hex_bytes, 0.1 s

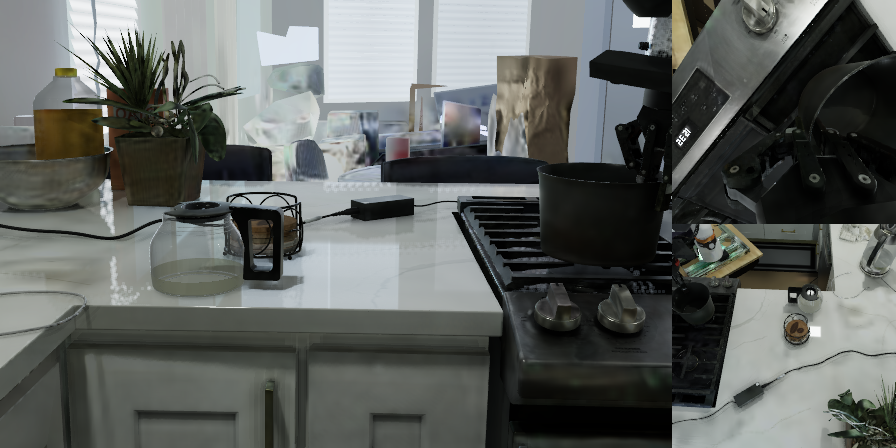R 400 180 998, -7 99 9, -61 -11 78, 14. Camera 295, 0 21 98, 100 -1 0

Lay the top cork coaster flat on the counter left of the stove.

7FD7FF74C800800800AD7
